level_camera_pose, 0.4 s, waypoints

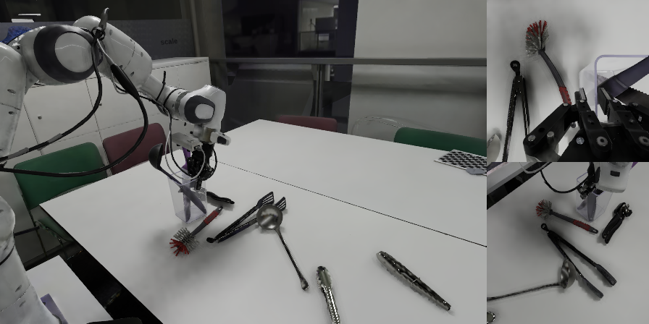R -200 486 915, -29 94 -19, -67 -5 74, 24. Camera 627, -3 41 91, 100 6 0
R450621479471594481433495574024

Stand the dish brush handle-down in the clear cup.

R451608476476595483431496572024
